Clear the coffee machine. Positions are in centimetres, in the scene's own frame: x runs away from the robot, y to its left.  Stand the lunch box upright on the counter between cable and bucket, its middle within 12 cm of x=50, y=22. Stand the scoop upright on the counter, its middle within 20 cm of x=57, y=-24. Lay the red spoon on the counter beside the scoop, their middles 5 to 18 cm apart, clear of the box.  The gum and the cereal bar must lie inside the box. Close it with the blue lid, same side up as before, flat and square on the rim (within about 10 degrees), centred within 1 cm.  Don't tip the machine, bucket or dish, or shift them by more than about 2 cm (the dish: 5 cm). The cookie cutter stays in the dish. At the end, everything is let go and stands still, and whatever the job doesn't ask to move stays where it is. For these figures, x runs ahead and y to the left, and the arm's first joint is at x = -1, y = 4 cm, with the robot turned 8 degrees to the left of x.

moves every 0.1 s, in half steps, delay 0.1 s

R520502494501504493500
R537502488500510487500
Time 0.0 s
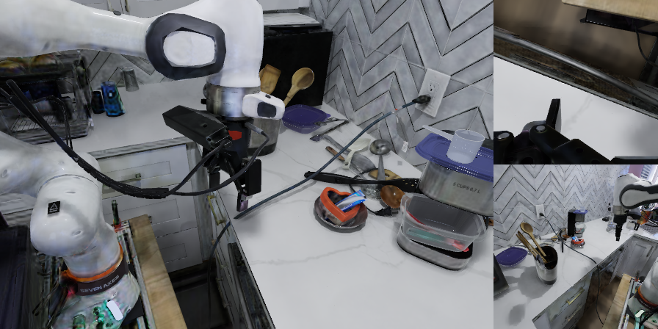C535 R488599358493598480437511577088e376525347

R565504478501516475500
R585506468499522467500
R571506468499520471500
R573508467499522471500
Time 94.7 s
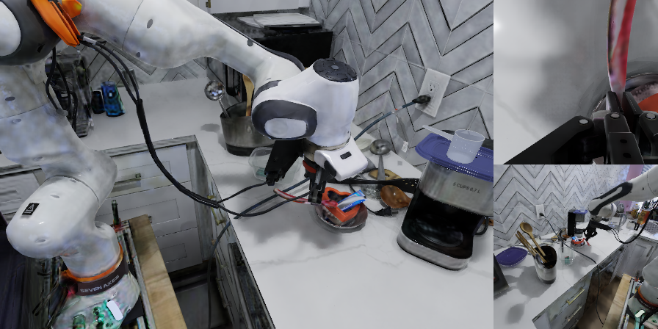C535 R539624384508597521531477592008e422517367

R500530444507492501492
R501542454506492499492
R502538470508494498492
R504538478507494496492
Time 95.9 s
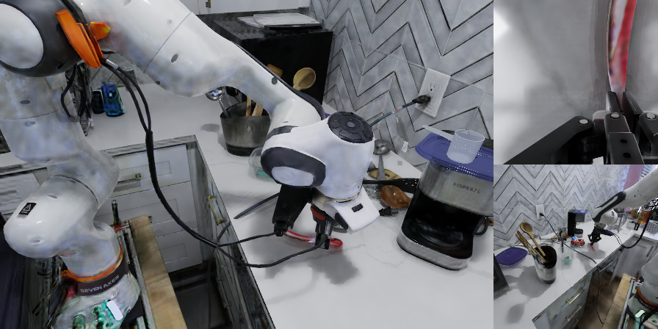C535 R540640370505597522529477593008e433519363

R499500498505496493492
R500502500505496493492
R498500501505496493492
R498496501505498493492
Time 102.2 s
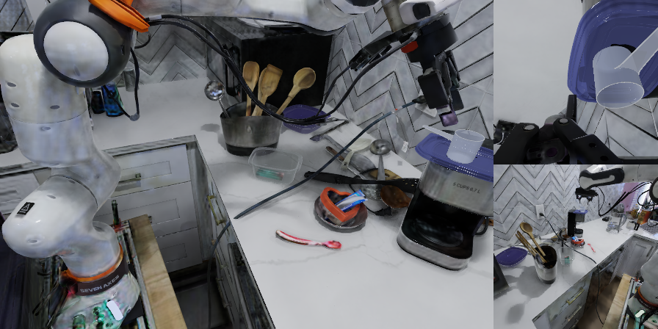C535 R590560369546583468561497579065e443523366

R518484486492508502500
R517484485494508501500
R517486485494508501500
R510488484494506501500
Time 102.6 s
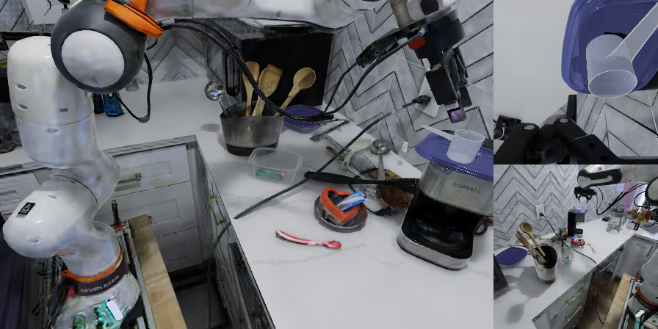C535 R593559369546582467562498579065e447525366

R505490484495506503500
R499492485495506503500
R497492486495506503500
R495492487495506503500
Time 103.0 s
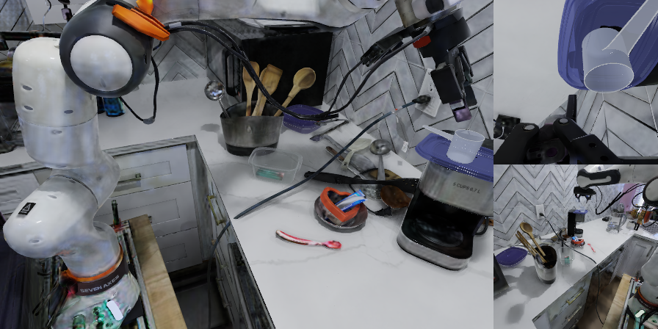C535 R595558369546582466562497579065e449526366

R494494485495506503500
R496494488495504503500
R498496492
R500498496
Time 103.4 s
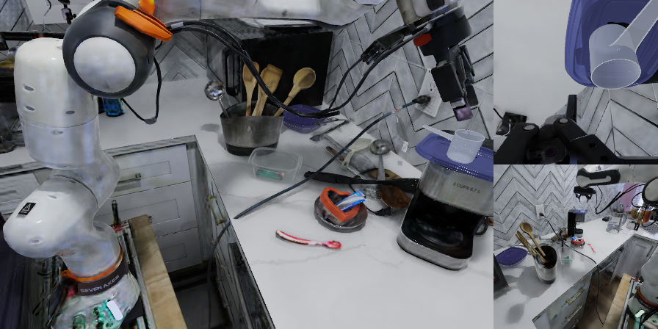C535 R594558368544582464563500577065e450526366

hold
hold
hold
hold
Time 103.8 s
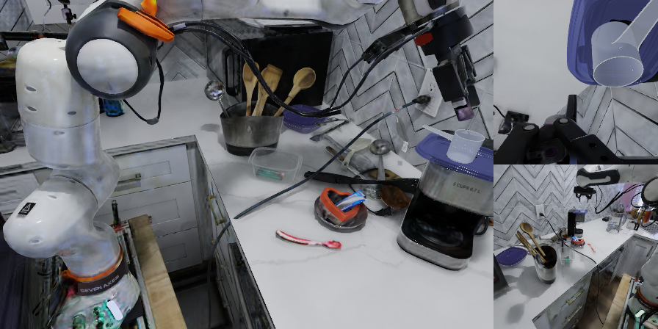C535 R594558367544582463564501577065e450526366

hold
R502526504500502500500
R504548507500504500500
R504550507
R508554503
R511548499500502496500
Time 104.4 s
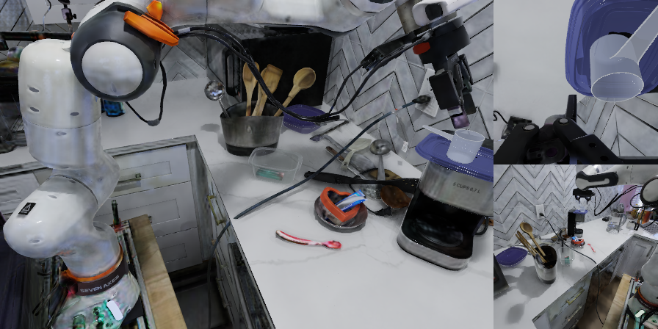C535 R595562368542583462565501576065e451527366

R513544495
R512540494
R510532493
R508524489
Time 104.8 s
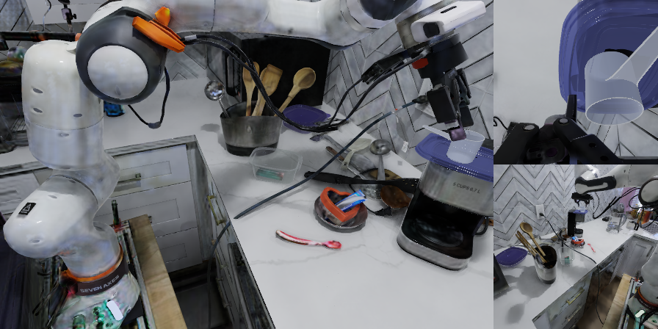C535 R596569368542582462566501575065e453528366

R509520486
R508520485
R510520484
R510522484
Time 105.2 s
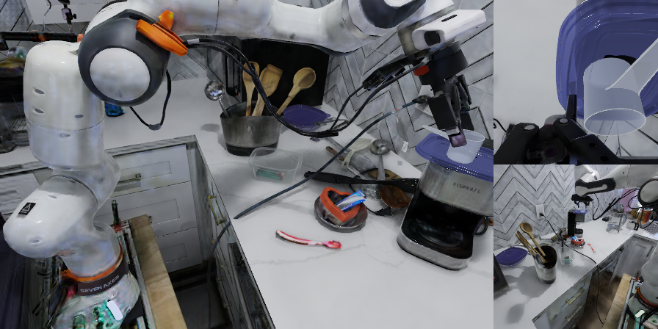C535 R597571368542582462567501575065e453528365

R509516486
R505512488
R503508492
R503504492
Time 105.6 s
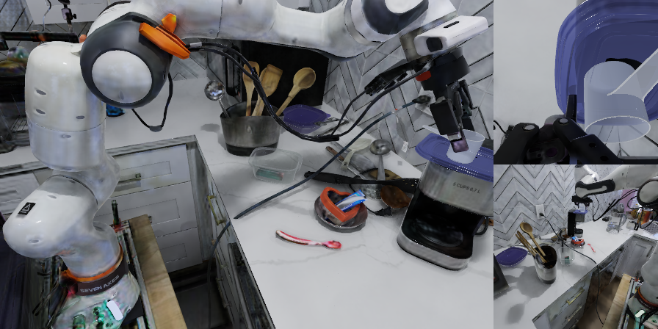C535 R598573367542582462567501575065e454529365

R501504493
R501504493
R498504492
R495502491
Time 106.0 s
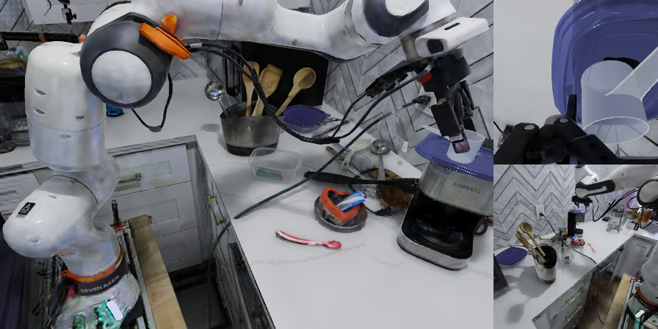C535 R599574367543582462566500575065e454529365

R493498495
R492494497
R491494500
R494496501
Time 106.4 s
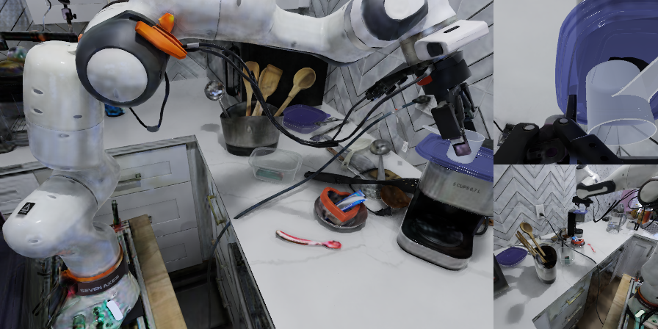C535 R599574366544582462566500575065e453528365

R498500501
hold
R503504501
R503504501
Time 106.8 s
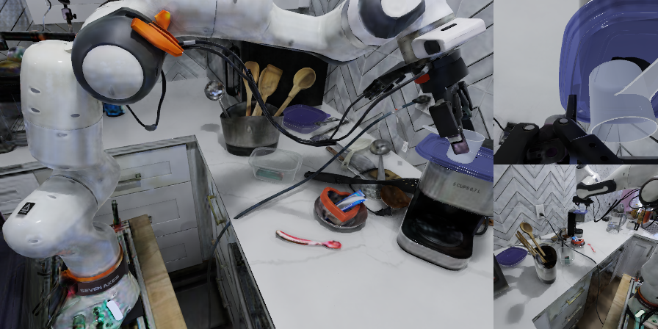C535 R598573366544581462566500575065e452528365

R504502503
R504502503
R504502503
R504502503
R504502503
R504502503
R504502503
R504502503
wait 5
R503498501501500502460
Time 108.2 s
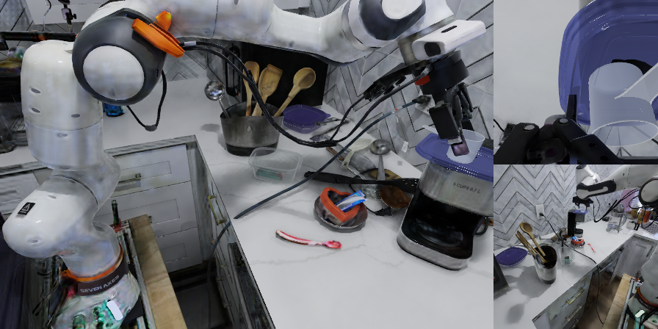C535 R598574366544581462566500575065e453528365

R503498501501500502460
R501498502501500502460
R498500501501500502460
R498500501499500503460
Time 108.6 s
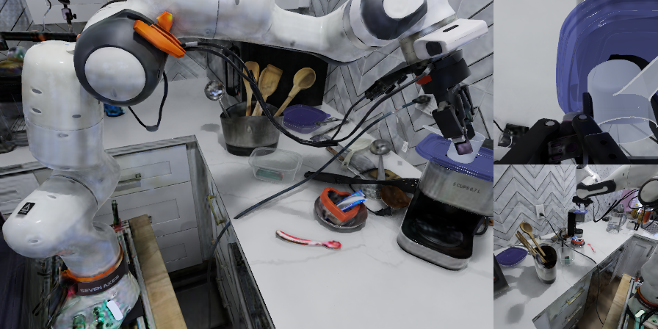C535 R599573366544582462566499575044e453528365

R496500500499500503460
R496500500499500503460
R496500500
R496500502
